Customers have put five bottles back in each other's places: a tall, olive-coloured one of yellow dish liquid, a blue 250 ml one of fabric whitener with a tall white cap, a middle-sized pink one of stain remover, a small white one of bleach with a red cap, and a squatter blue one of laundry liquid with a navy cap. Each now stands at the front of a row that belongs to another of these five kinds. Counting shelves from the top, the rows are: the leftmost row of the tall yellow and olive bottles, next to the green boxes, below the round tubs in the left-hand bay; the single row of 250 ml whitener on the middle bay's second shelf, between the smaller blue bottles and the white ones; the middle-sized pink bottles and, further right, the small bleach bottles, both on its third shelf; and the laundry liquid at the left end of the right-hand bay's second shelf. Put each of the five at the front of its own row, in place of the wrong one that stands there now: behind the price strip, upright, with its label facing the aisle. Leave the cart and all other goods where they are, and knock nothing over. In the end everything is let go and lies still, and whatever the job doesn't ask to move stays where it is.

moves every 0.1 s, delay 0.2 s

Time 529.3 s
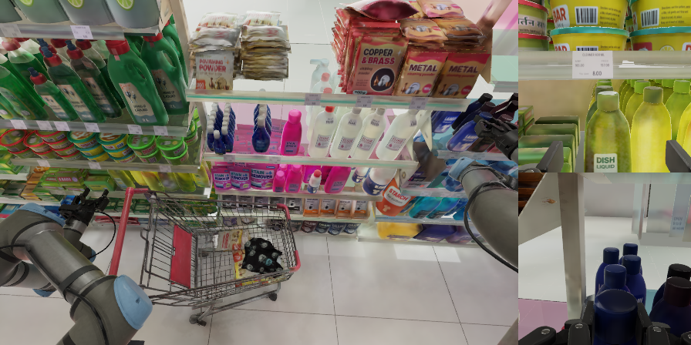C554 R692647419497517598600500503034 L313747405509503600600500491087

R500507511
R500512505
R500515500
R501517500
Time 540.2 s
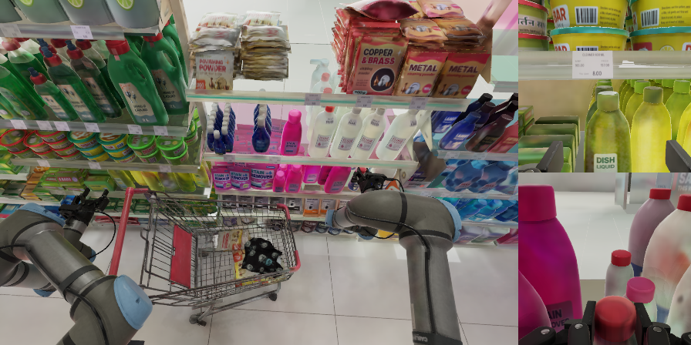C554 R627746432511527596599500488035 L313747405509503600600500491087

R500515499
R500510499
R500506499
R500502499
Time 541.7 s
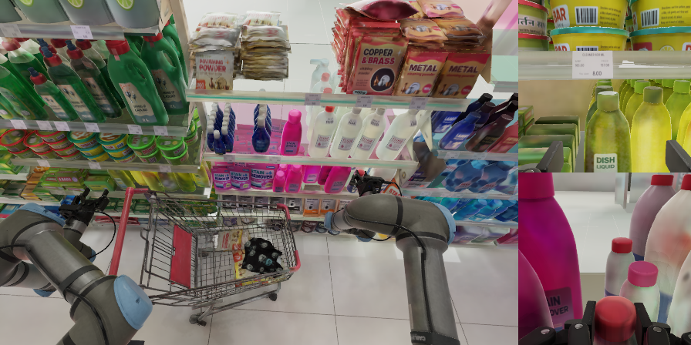C554 R627751432511527596599500488041 L313747405509503600600500491087

R499499492
R498499485
R498500468
R498498460
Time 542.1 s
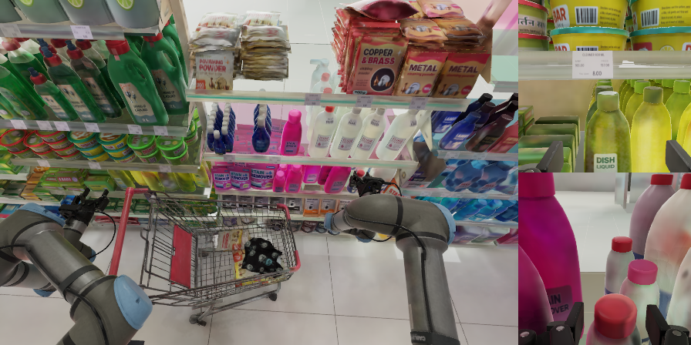C554 R626752429511528595599500488056 L313747405509503600600500491087

R499498441
R499497432
R496494432
R493491441
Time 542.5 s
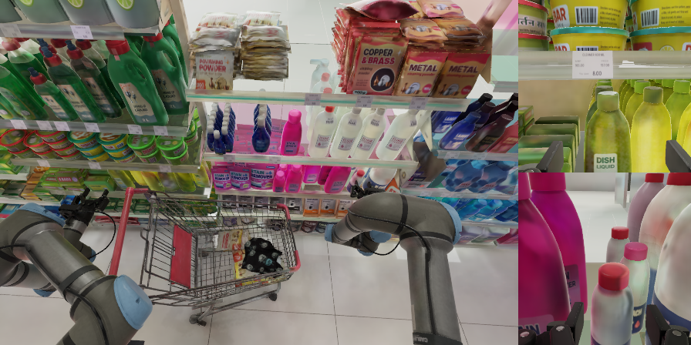C554 R625752410511528595599500488056 L313747405509503600600500491087

R483480459501499500512
R476472470501498500512
R461457486501497500512
R453449493501497500500
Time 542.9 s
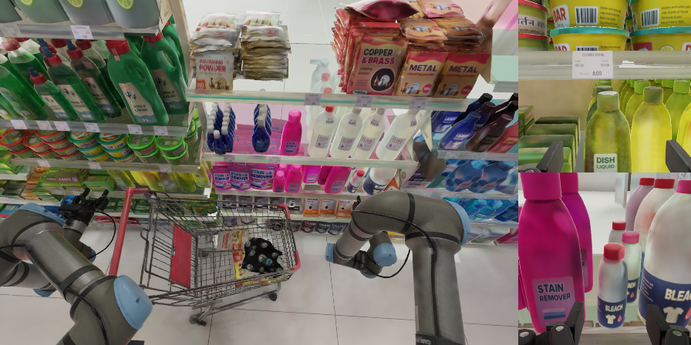C554 R619746393510527596599500490067 L313747405509503600600500491087

R446441499502496500500
R447441499502496500500
R446441498501496500500
R446441498501497500500
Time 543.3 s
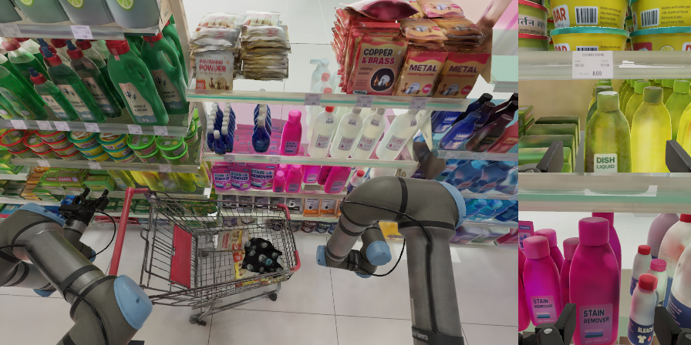C554 R601727391506526597600500494068 L313747405509503600600500491087

R446441498501497500500
R446442498502496500500
R446442497502496500500
R447442498502496500500
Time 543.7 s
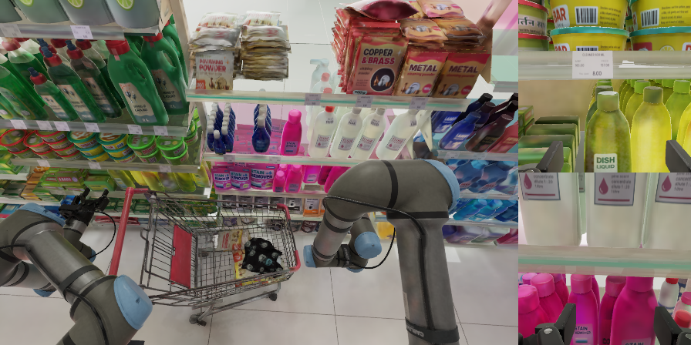C554 R582706391502524597600500498068 L313747405509503600600500491087

R446441498501497500500
R446441498501496500500
R446442497501496501500
R446442497502496501500
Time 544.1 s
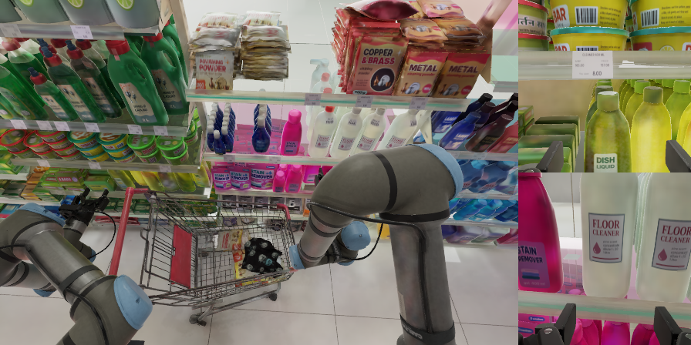C554 R562686391497523597600500503068 L313747405509503600600500491087

R449445497501497500500
R453449497501497500500
R465462498
R475472499501498500500
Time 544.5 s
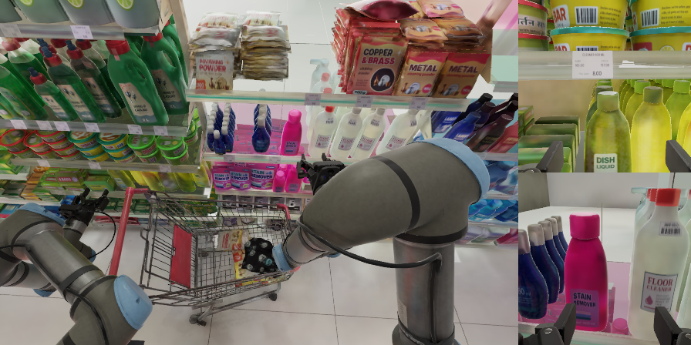C554 R543666391493522597600500508068 L313747405509503600600500491087

R488487500
R495493500
hold
hold
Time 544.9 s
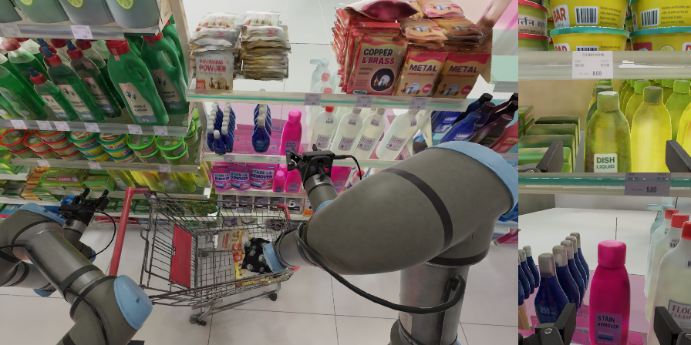C554 R537659391491521597600500509068 L313747405509503600600500491087

R498501510
R497502520
R494505540
R493506552500499500500
R492506562
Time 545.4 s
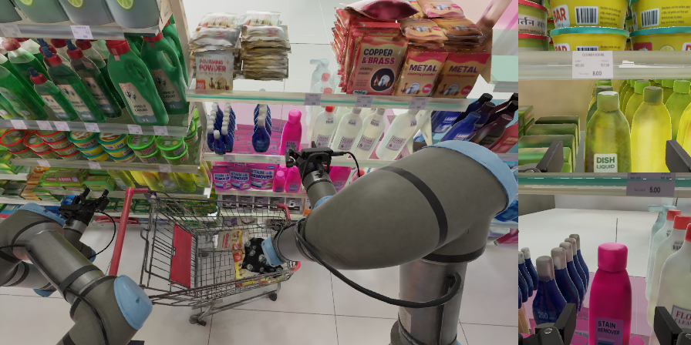C554 R536659398491521597600500509068 L313747405509503600600500491087

R492505561
R492504554
R493502548
R495501534
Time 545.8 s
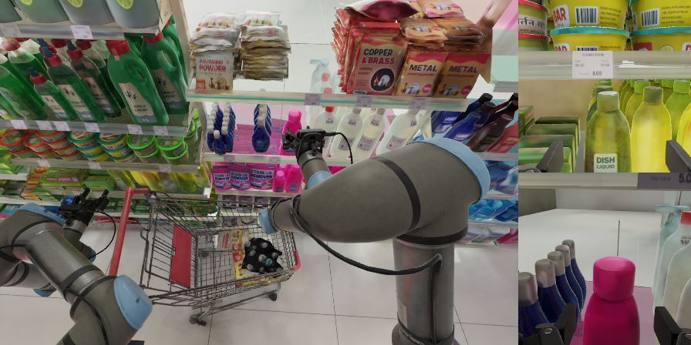C554 R534661420490520597599500510068 L313747405509503600600500491087

R497501525
R498502512500499500460
R499501507500499500460
R500501501500499500460
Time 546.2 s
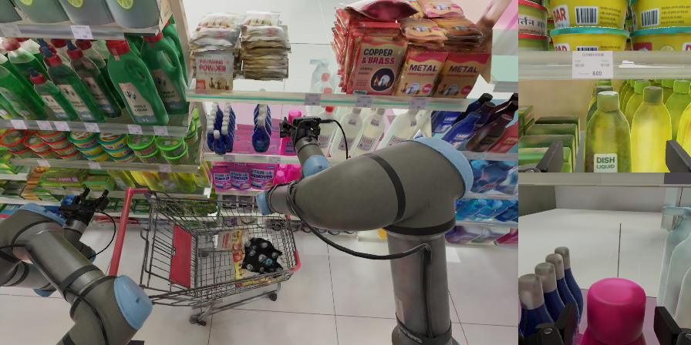C554 R533661430490520597599500510067 L313747405509503600600500491087

R500501501500500500460
R500501500500500500460
R500501500500500500460
R500493500499500500460
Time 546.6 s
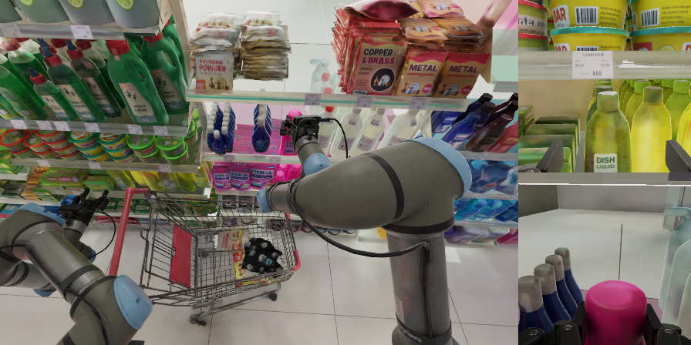C554 R533661431489520597599500511047 L313747405509503600600500491087

R500485500
R500478500
R500476500
R500484500
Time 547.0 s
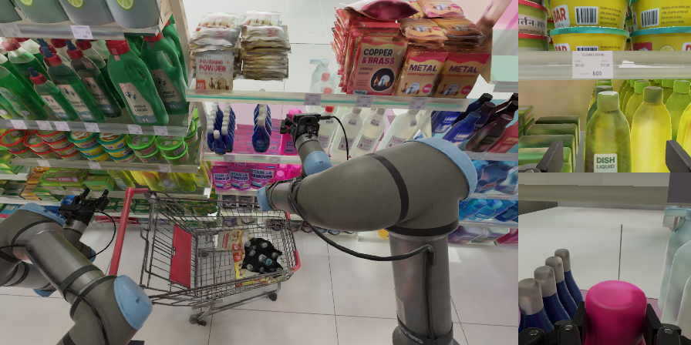C554 R533658431489521597599500511047 L313747405509503600600500491087

R500491500
R500497500
R500497500
R500497500
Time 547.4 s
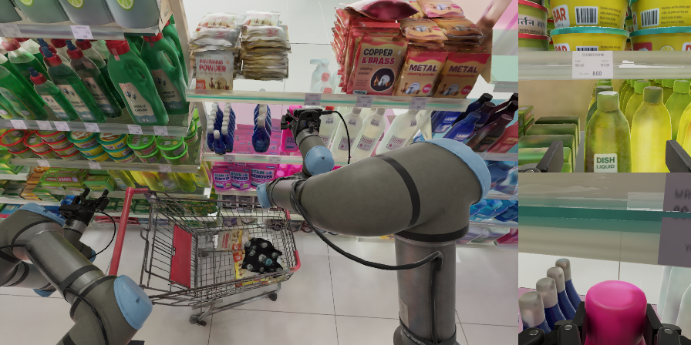C554 R533654431489521597599500511047 L313747405509503600600500491087

R500498500
R501498500
R500499500
hold
hold
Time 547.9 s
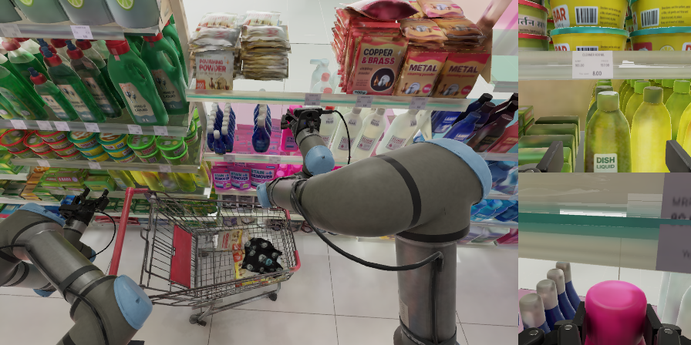C554 R533654430489521597599500511047 L313747405509503600600500491087

hold
R500500491
R500500483
R500501465
R500501454
R500502438
R501502432
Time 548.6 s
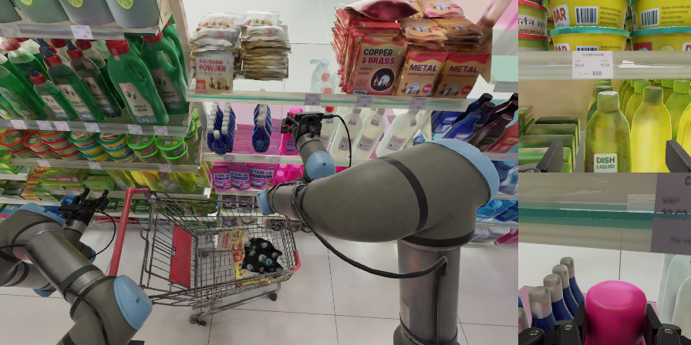C554 R533654420489521597599500511047 L313747405509503600600500491087

R506513442
R510522456
R520543477
R525557487
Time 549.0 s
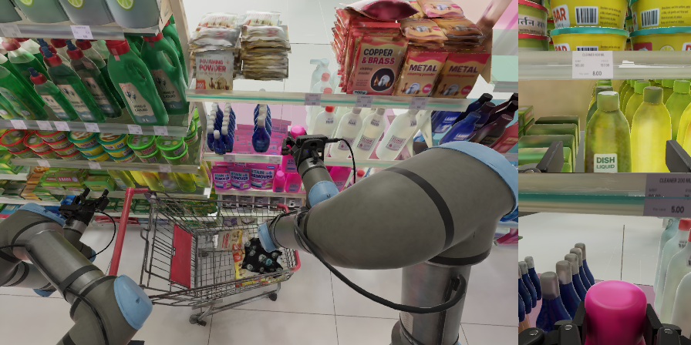C554 R534657399489521597599500511047 L313747405509503600600500491087

R533571497500501499490
R534575498
R536578500
R535577500
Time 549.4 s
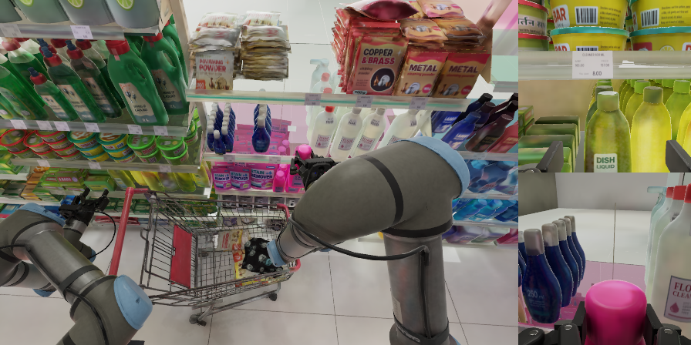C554 R544679396490520597599500510047 L313747405509503600600500491087

R536577500
R535577500
R535576500499501500490
R534575500
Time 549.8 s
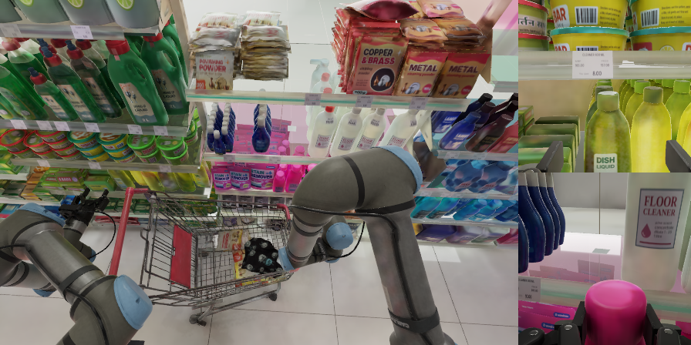C554 R556706396490520597599500510047 L313747405509503600600500491087

R529562508
R524551517
R514531537
R510521550
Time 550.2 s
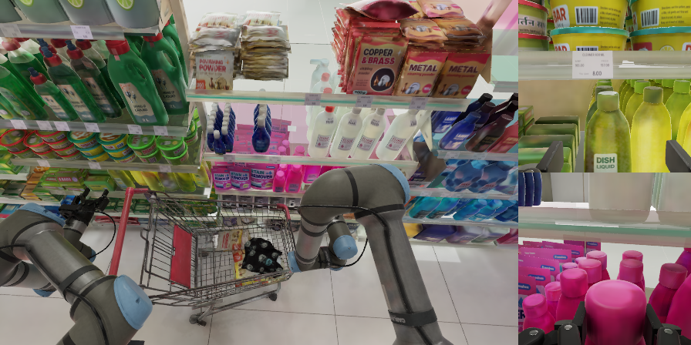C554 R567729398491520597600500509047 L313747405509503600600500491087

R504508562
R503505563
R501503555
R501503546
